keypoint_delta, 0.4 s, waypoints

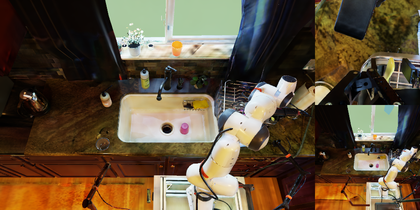R 737 1278 627, 14 97 -22, -98 16 11, 45. Camera 1456, -1 87 50, 100 1 0

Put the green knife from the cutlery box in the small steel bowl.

R496502497497501505506499503
